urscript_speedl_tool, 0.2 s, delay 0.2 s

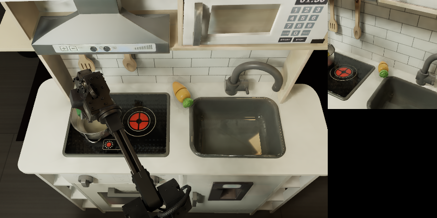R -220 607 368, -40 90 20, 28 32 -91, 37. Camera 727, -4 86 50, 100 5 0

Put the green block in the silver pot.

speedl(in_tool([0.062, 0.000, 0.082, -0.36, 0.05, 0.18]), a=5)
rq_move(154)
